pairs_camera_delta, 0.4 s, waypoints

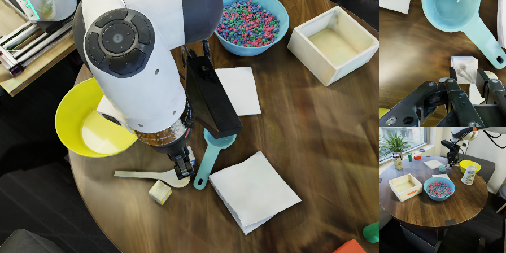R -15 56 627, 16 40 90, 34 84 -43, 30. Camera 615, 0 -45 -89

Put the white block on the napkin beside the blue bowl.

position x=+2 y=-9 z=-17 rotation rx=+0.5 ry=+0.6 rz=-0.2 grip=-30
